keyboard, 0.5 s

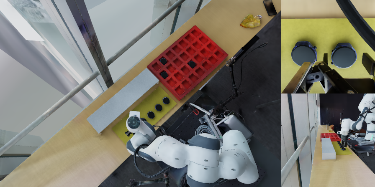R -28 1434 161, 0 100 0, -74 0 -68, 64. Camera 1466, 1 96 28, 100 -1 0

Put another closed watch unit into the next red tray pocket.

> x45
